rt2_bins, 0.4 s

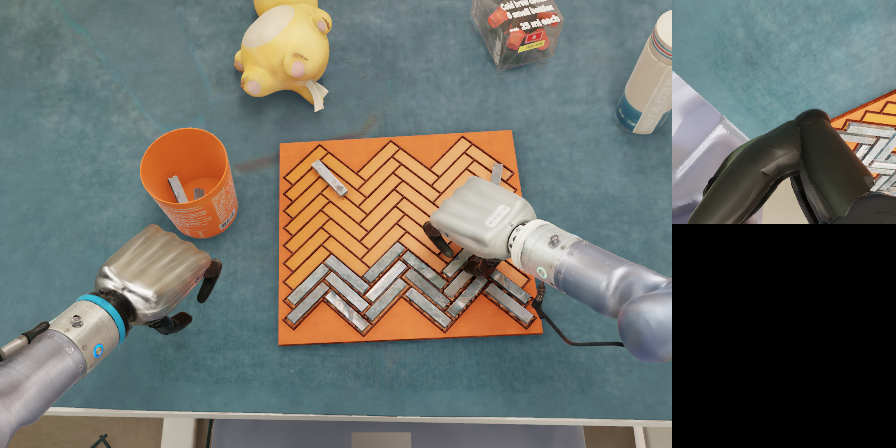R 361 -80 17, -33 27 -90, 63 78 0, 19, tips -29 98 104, -50 120 129, -52 80 88, -62 79 67, -76 79 55. L 265 219 87, -18 -29 -94, 86 -51 0, 18, tips 16 97 108, 39 119 132, 41 76 89, 54 80 72, 68 78 57. Camera -3 -3 862, 44 8 -90, 5 -100 -6

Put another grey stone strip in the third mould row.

0 128 127 134 128 128 127 191 128 128 128 128 128 128 128 128 128 128 128 128 128 128 128 128 128 128 128 128 128 201 128 128 128 128 128 128 128 128 128 128 128 128 128 128 128
